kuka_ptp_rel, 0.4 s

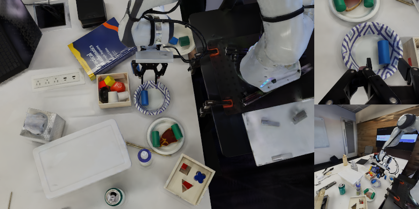R joints -36 38 13 -135 65 151 7, 406 -69 99, 16 57 -81, 98 -16 8, 51. Camera 472 389 1379, -6 -27 -96, -98 21 0

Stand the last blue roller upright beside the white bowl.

PTP_REL {A1 -3.55, A2 3.04, A3 1.67, A4 1.38, A5 1.15, A6 -1.17, A7 -5.34}
GRIP(50.4)
